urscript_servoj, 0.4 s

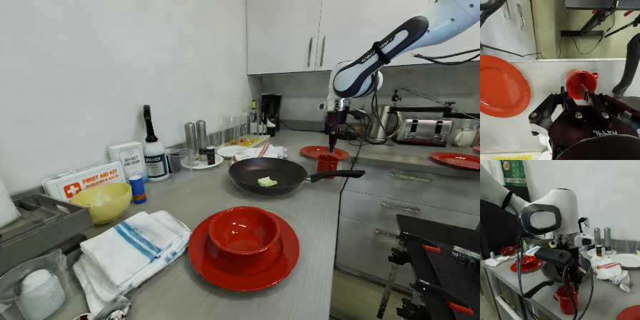R joints -56 8 22 -122 -2 128 -32, 459 -309 113, -1 4 -100, 0 100 4, 33. Camera 419 585 356, 46 -82 -34, -87 -48 -1
servoj([-0.9807, 0.1359, 0.3894, -2.1280, -0.0399, 2.2367, -0.5549])
rq_move(156)

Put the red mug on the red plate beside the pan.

servoj([-0.9700, 0.2262, 0.3772, -2.1429, -0.1048, 2.3516, -0.5141])
